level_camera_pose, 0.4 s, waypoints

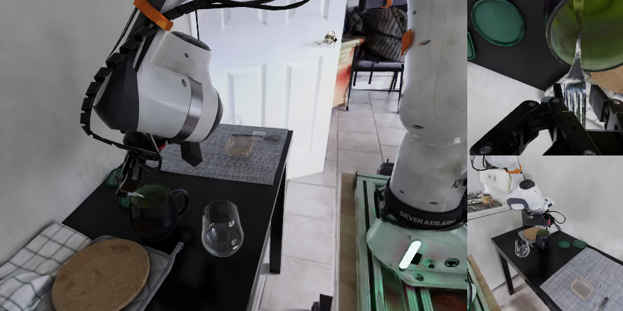R -255 403 524, -53 85 2, 16 12 -98, 35. Camera 542, -3 54 84, 100 5 0
R436601381447585502516512402035

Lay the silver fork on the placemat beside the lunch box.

R435601381447585501515510402000
